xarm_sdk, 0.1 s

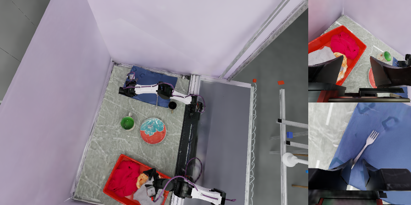R 541 -362 21, 23 -70 -68, -96 -27 -5, 34. L 261 310 285, 93 20 -31, 32 -86 40, 87. Camera 238 148 1460, 6 -27 -96, -98 -20 0
right.set_servo_cartesian([540.6, -361.8, 21.5, -175.6, -47.3, -77.5])
right.set_gripper_position(333)
left.set_servo_cartesian([260.6, 309.7, 284.8, 127.9, -59.6, 68.2])
left.set_gripper_position(850)

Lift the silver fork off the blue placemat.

right.set_servo_cartesian([514.5, -351.9, 15.6, -179.3, -46.2, -74.2])
right.set_gripper_position(328)
left.set_servo_cartesian([260.7, 309.8, 285.0, 127.8, -59.6, 68.3])
